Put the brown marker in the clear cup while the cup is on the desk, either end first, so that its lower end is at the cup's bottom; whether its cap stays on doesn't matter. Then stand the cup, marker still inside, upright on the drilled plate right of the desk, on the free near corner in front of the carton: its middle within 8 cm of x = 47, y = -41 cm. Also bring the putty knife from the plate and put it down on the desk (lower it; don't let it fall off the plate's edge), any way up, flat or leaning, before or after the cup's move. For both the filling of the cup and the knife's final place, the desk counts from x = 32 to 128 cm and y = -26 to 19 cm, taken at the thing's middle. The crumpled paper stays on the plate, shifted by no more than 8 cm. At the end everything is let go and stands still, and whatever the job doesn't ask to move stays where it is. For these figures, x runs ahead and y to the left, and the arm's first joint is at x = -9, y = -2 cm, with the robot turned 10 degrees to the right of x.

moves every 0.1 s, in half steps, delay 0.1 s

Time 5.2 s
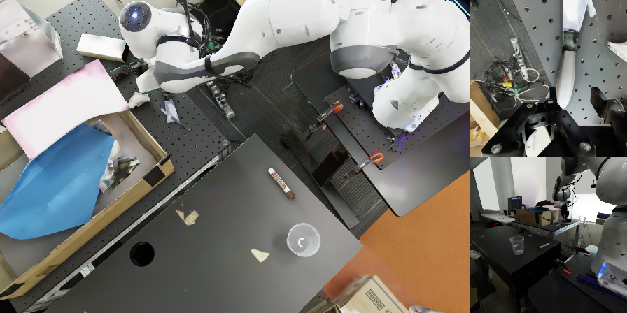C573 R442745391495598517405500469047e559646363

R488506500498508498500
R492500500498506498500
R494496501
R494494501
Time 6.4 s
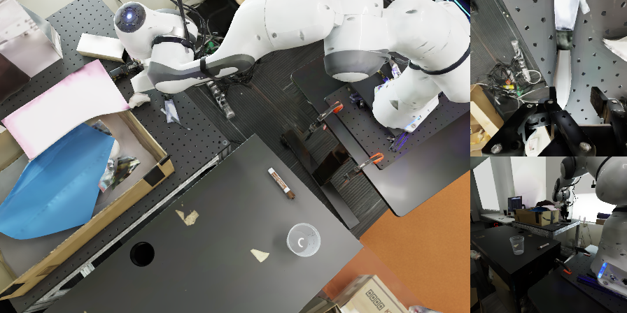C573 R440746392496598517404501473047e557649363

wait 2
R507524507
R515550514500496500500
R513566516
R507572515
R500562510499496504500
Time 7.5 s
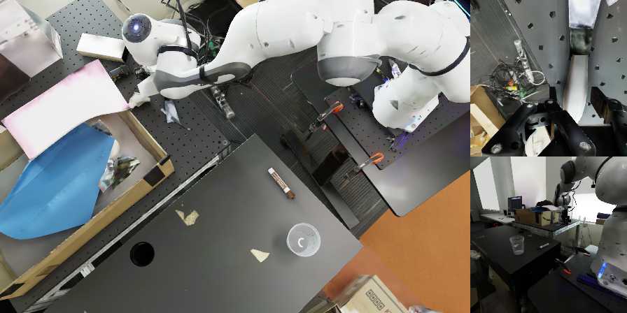C573 R442759395498598518404503474047e555654363

R495504497497494505500
R495502497497494505500
R495502497497494505500
R495502495497494505500
R497504496498494502500
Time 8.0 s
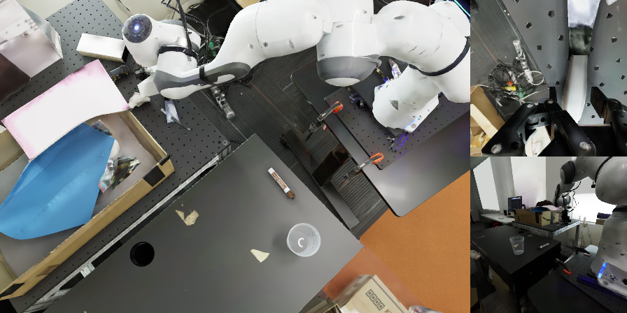C573 R441759395496598518404501473047e555654363

R502502498498496502460
R504502499500498500460
R506500499500500500460
R506496497500500500465
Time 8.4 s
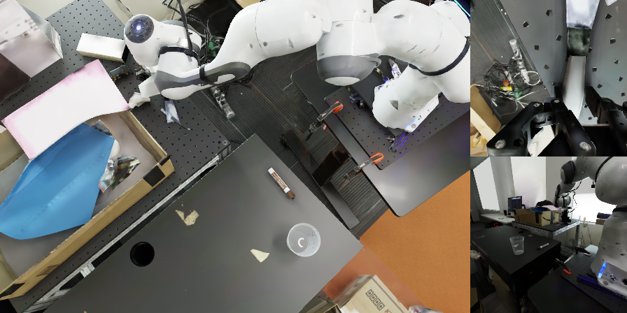C573 R441760395495598517404500471029e555654364

R506496497500500500472
R506496497500500500472
R506496499500500500472
R504496499
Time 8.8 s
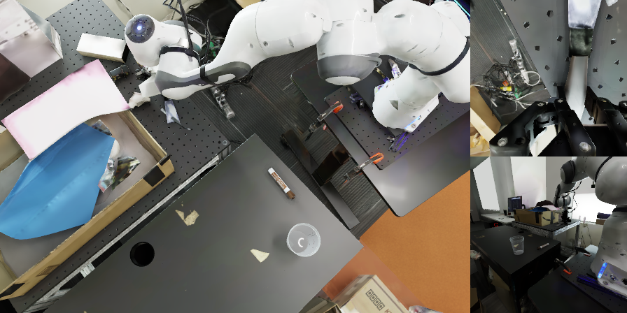C573 R441760395495598517404500471029e555653364

R504496499
R502496500
R500496498
R500476498
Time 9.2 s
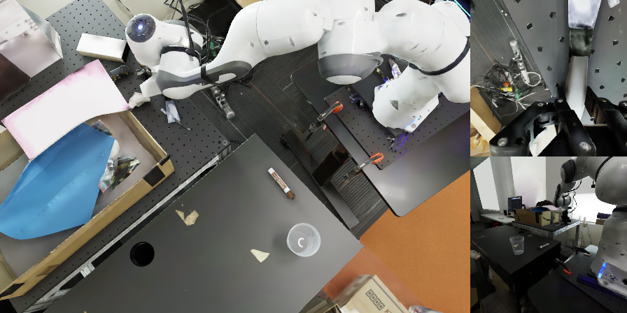C573 R442760395495599517404500471029e556652364

R500458498
R494424481
R491396465
R496414470
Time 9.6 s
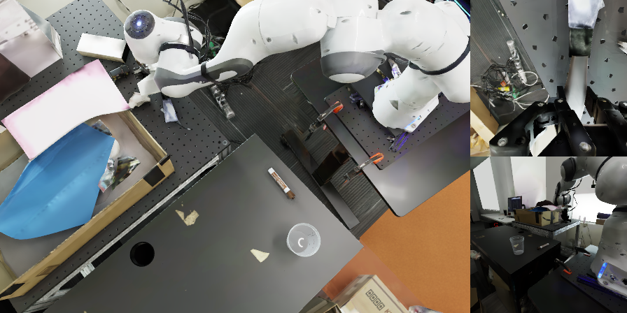C573 R440752392493599515404498471029e557650363

R501442482503502493490
R502474500505502493490
R502498512507504495490
R499504516507504495490
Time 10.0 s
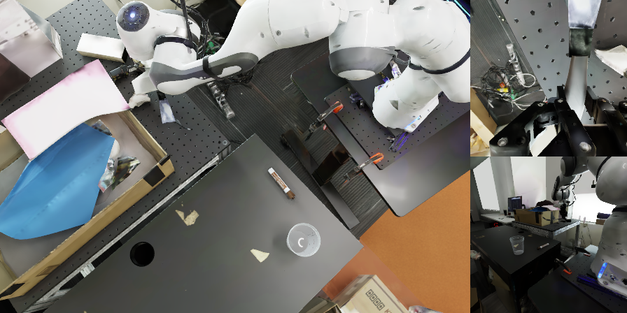C573 R440744388493599514405497470029e559646362

R499506516507504495490
R496504513506504497490
R491504508506504499490
R491504504
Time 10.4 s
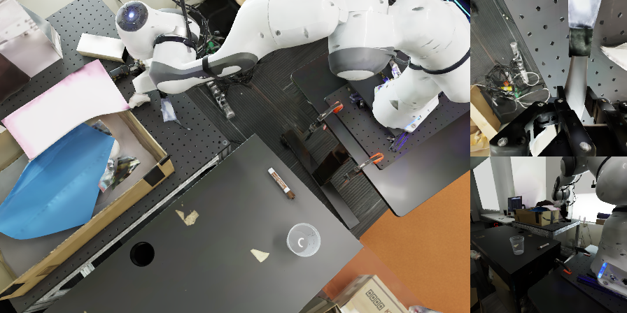C573 R441745390495599516404500471029e559647362

R492502500
R494500499
hold
hold
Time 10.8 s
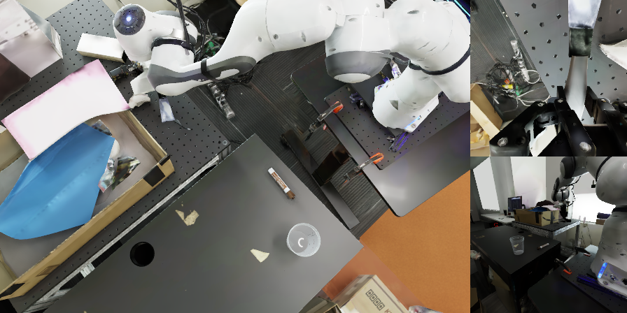C573 R440745390495598517404500472029e558648362

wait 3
R504500499
R504500499
R504500499
R504500499
R522498476498496500490
R542496451498492500490
R542494451498492500490
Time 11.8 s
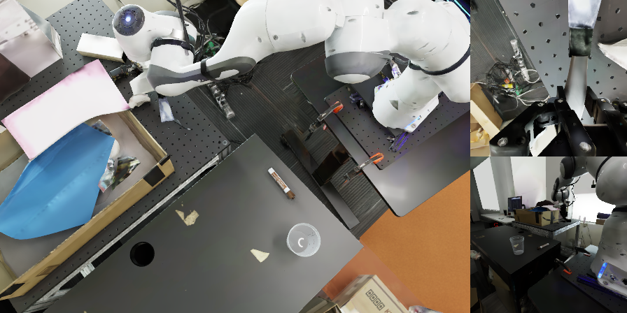C573 R441745388496598517404501471029e559647361

R552488441498490502490
R562484438498490502490
R571484432498490502490
R563484445499492504490
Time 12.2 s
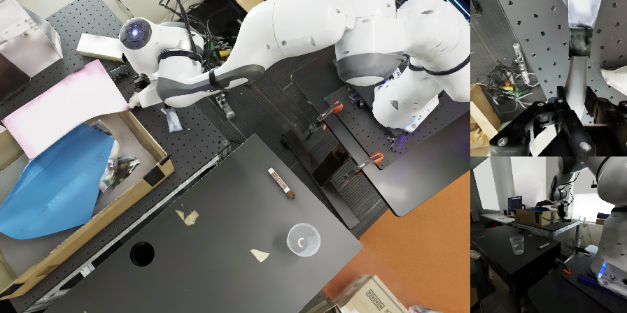C573 R446745379496598517406502466029e563642357

R564484441499492504490
R568484438499490504490
R575486431497488505490
R563486445497490505490
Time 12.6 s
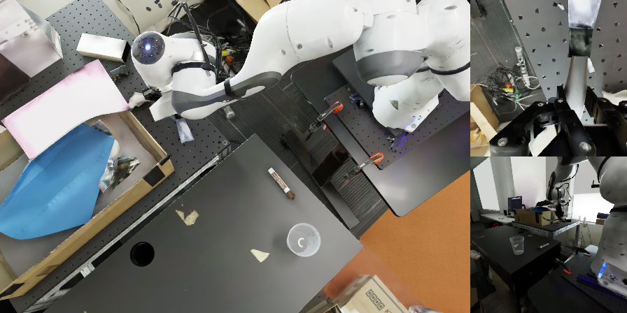C573 R454744369496598518408503462029e568635354

R565486443497492505490
R566484441497490505490
R571484432497490505490
R561486444497492507490
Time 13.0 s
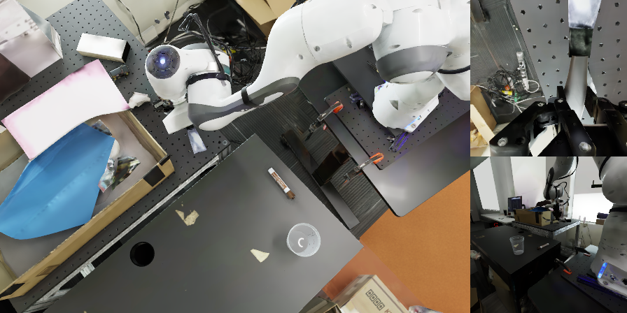C573 R462743361495598517409503458029e574630351

R562486440497490507490
R564486439497490507490
R571484432497488505490
R559486444497490505490
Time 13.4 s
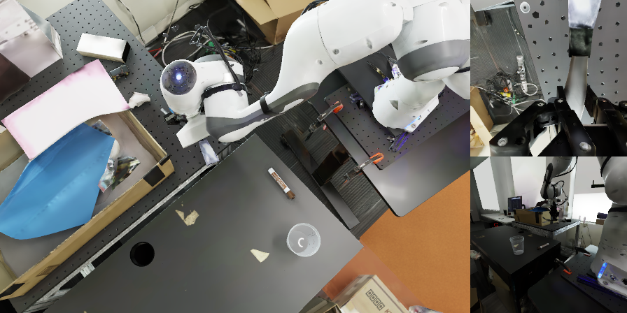C573 R469742351494598517411503454029e580625350

R560484440497490505490
R562484438497490507490
R566484431497488507490
R556486441495490505490
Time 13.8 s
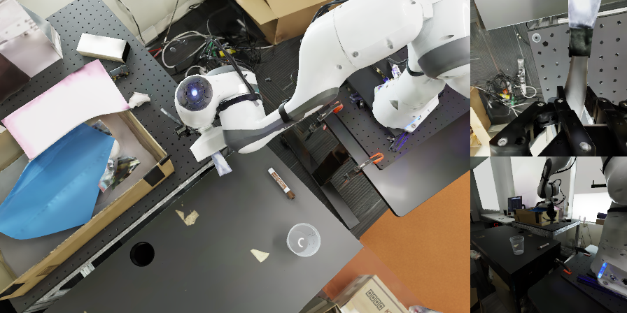C573 R477741342494598518414504450029e585621349

R560484438495490505490
R561484436495490505490
R566484429495488505490
R556486439495490505490
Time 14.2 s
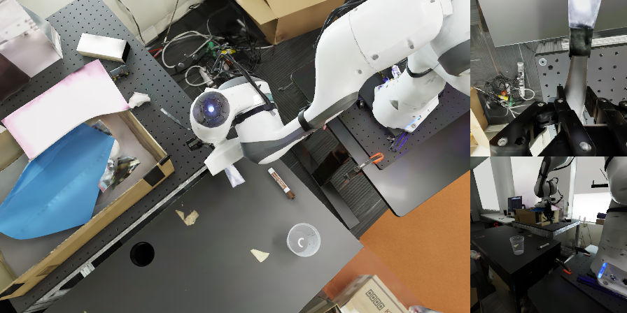C573 R484740334493598517416504446029e590618348

R557488434495490505490
R558488432495490507490
R565490425495488507490
R556490439493490505490
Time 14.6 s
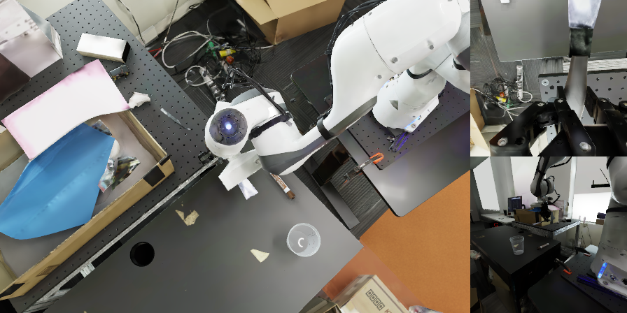C573 R492739324492598517418504442029e594616348

R552512441493488505490
R547532448493488505490
R547552448495488505490
R541572456495488505490
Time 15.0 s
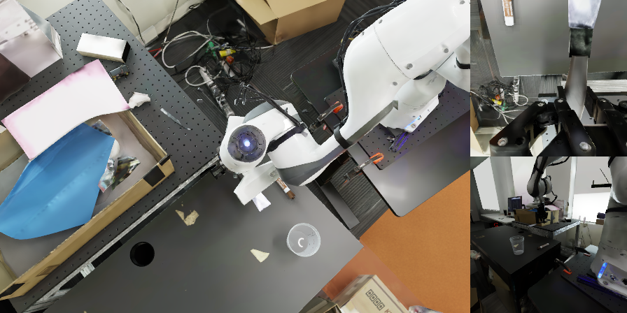C573 R499743317491598516421503438028e596616347

R528586464497486505490
R515598473497486505490
R505580481497490505490
R503582481497488505490
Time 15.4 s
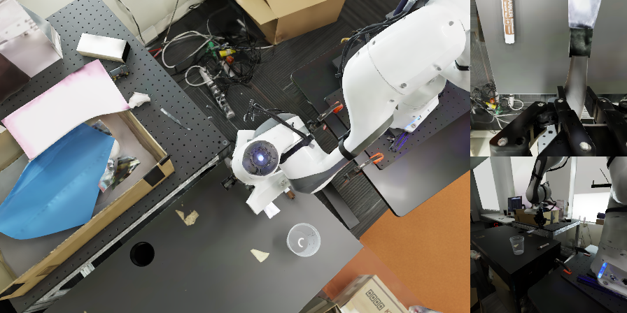C573 R503755313490598515425503434028e594618343

R503582481494488503490
R504584479494486503490
R503576481494488503490
R501568484494490501490
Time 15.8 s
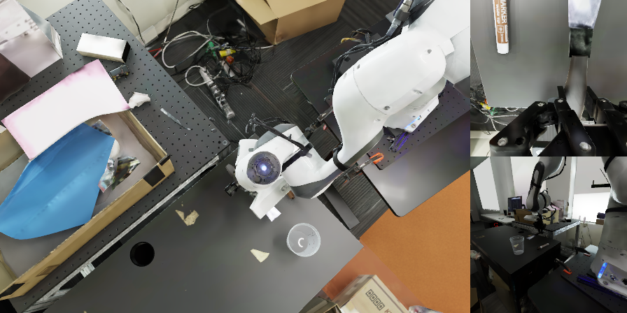C573 R505766311489598516427503431028e590623338

R497556486494490501490
R495546487494492501490
R493538485492492501490
R491532483492494501490
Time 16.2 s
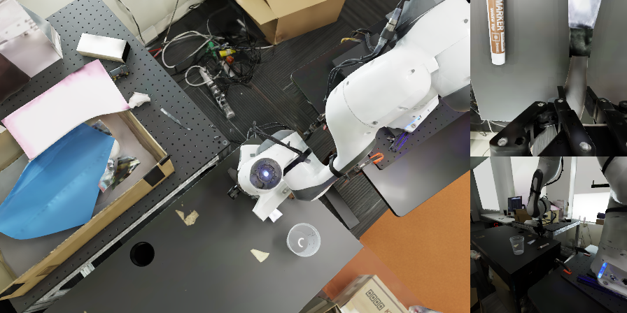C573 R506774311489598516429503430028e587627335

R491528483492494501490
R489526484492494501490
R489526484492494501490
R491526483492494501490
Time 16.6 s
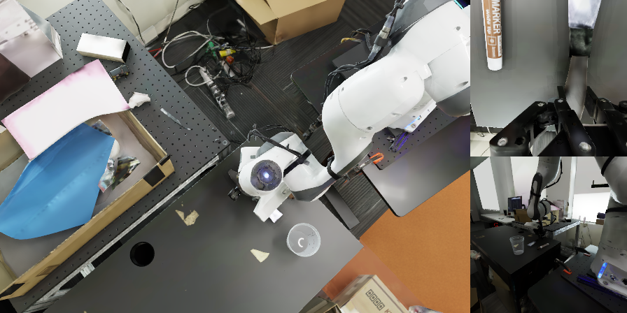C573 R506777311488598516430503429028e586629333

R491522483492494501490
R491518483492496501490
R489512484492496501490
R489506484492496501490
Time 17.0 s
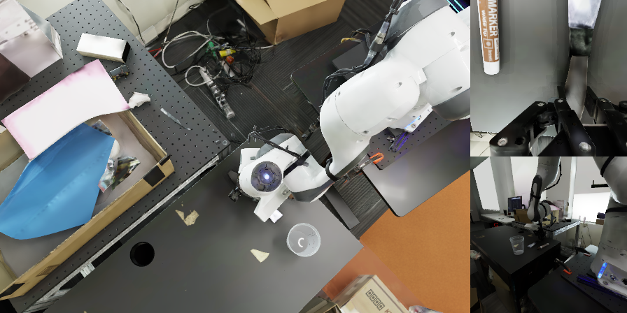C573 R506779311488598516430503428028e585630332

R489504486492496501490
R491504485492496501490
R491504485492496501490
R494504489494498501490
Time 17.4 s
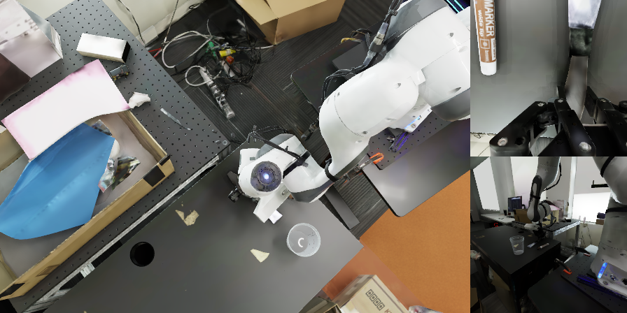C573 R505779310488598514431502428028e584630332

R495504493
R497504496
hold
hold
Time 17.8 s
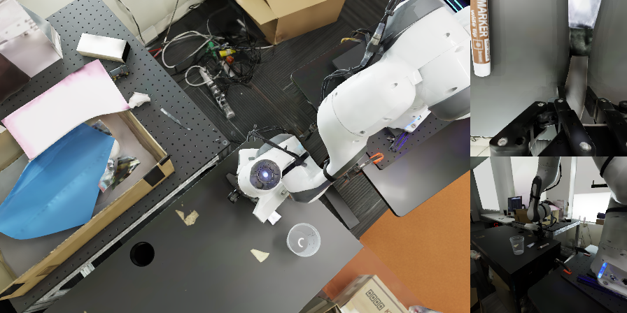C573 R505780309487598512431500427028e584631333

hold
hold
hold
R500496500500500500517
R500496500500500500517
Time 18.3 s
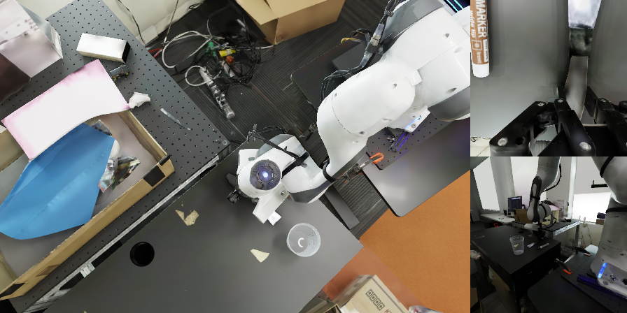C573 R505780309487598512431500427028e584631333

R505470503500500498517
R507444507500500498511
R524426518487504486500
R540416529477508474500
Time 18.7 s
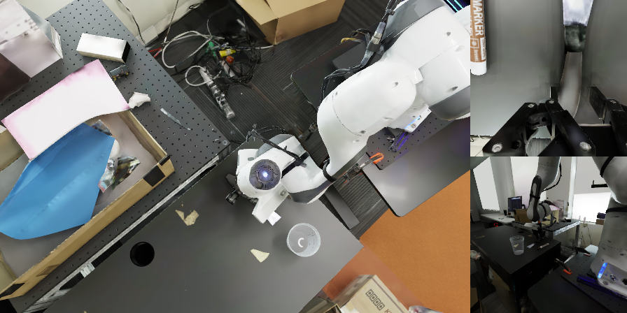C573 R503777308487599510431499427045e584629336

R562422547467510466500
R574432559464510462500
R586448565462508462500
R593464562462508462500
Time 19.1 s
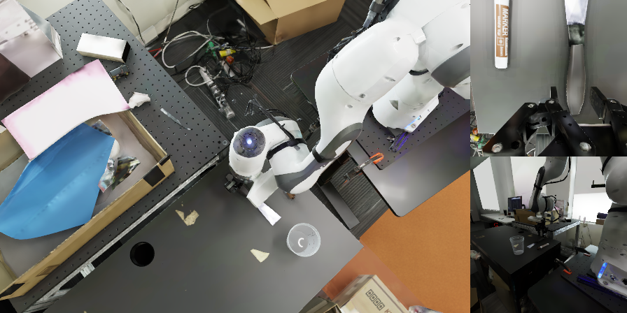C573 R508769314504600492426497432045e584623347

R594476554465506464500
R586482545469506467500
R576484535474504472500
R559484519484502481500
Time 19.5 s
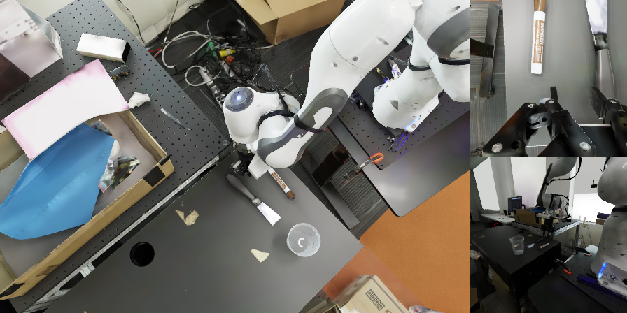C573 R517768322518595475423498436045e584620357

R554484514486502482500
R551484511487502484500
R549484513487502484500
R546486518489502486500
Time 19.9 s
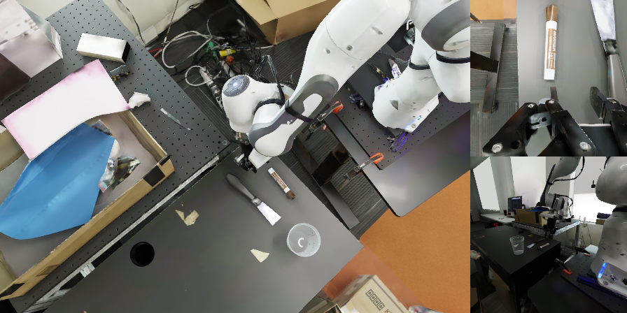C573 R521768324524592468422498437045e583620360

R544486518489502486500
R544486516489502486500
R543486514489502486500
R539488511492502489500
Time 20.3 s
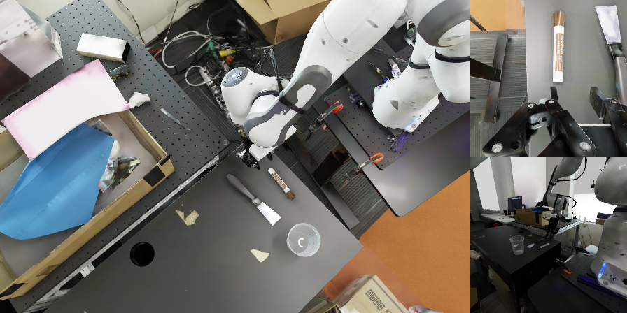C573 R523768326528589463421498438045e582620362

R532488508496500491500
R529490503499500492500
R527488501499500494500
R527490501499500494500
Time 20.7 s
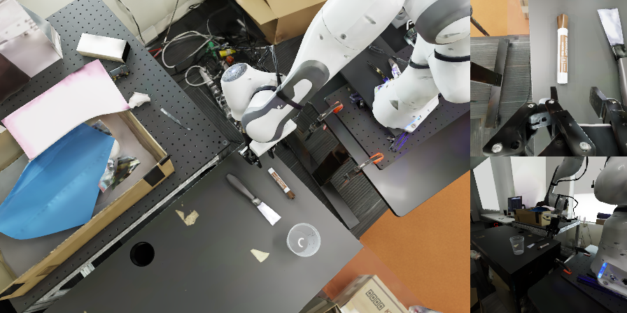C573 R524768327529588461421498438045e582620363

R525490501499500494500
R523490504
R515488503
R509490504
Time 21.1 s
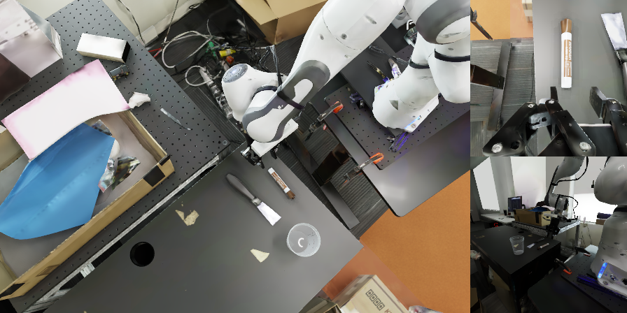C573 R527767327531587460421500438045e583619363

R505492503
R502496502
hold
hold
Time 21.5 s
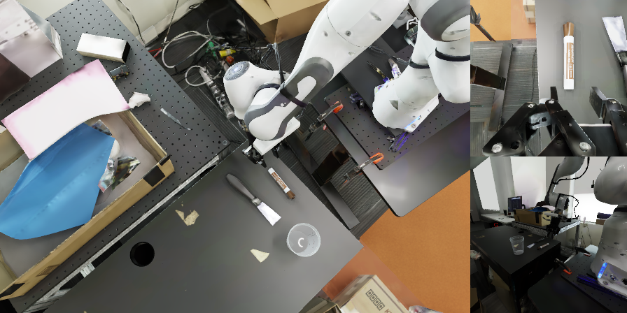C573 R528766327531586460421500438045e584619363

R498504500
R498504500
R498504500
R498504500
R498504500
R498504500
R498504500
R502524489
R506540480
R509552474
R505554473502502502500
R503552473
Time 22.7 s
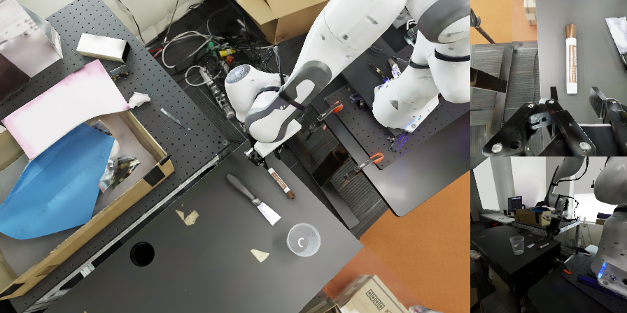C573 R530770325532586460421501439045e582620363

R500546478
R498540480
R497534482
R495532485
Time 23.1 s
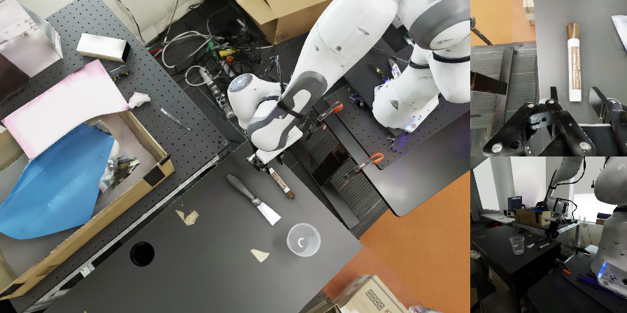C573 R531774323532586460420502440045e579622361

R495530485499498506500
R495530485499498506500
R495528485499496506500
R493524487499496506500
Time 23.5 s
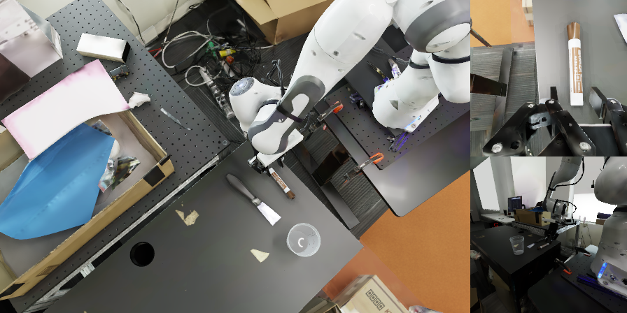C573 R532777322532586460420503440045e578624361

R490520490499496506500
R488516492499496506500
R486514492499496506500
R486512492499496506500
